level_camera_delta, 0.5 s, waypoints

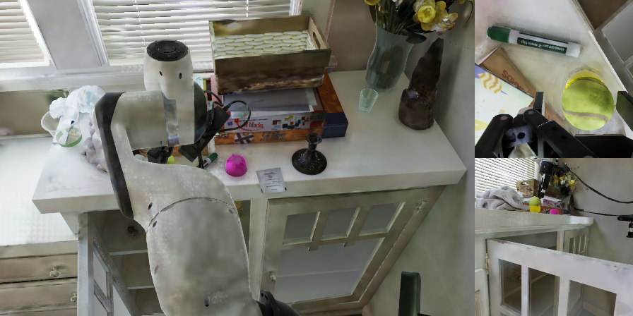R -158 673 606, -12 98 18, -51 9 -86, 76. Camera 757, 0 74 67, 100 0 0

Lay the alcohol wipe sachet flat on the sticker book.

R684517490497568508499
